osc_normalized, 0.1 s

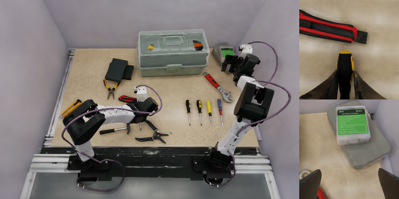R 534 -474 136, 92 -9 -38, -9 -100 0, 92. L 286 64 39, 72 9 -69, 10 -99 -2, 26. Camera -159 14 975, 48 -1 -88, 0 -100 1

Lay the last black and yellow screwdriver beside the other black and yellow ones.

[0.000, 0.000, 0.000, 0.000, 0.000, 0.000, -1.00, 0.001, -0.005, 0.004, 0.000, 0.000, 0.000, 1.00]
